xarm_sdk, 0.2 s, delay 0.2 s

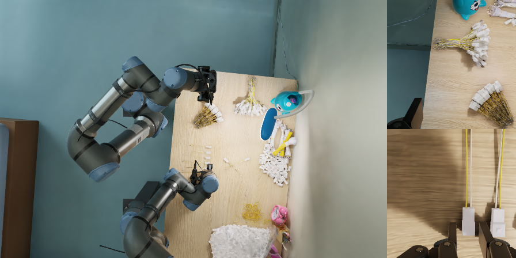R 384 -84 16, 0 0 -100, 8 100 0, 23. L 377 357 433, 49 -2 -87, -1 -100 1, 87. Camera 295 218 1995, 0 -3 -100, 100 1 0
right.set_servo_cartesian([383.9, -83.7, 15.8, 179.8, 0.0, 175.4])
right.set_gripper_position(226)
left.set_servo_cartesian([377.0, 356.6, 433.0, 179.1, -29.4, -0.2])
left.set_gripper_position(847)

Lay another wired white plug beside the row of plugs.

right.set_servo_cartesian([383.2, -83.9, 33.9, 179.9, 0.4, 175.4])
right.set_gripper_position(218)
left.set_gripper_position(848)
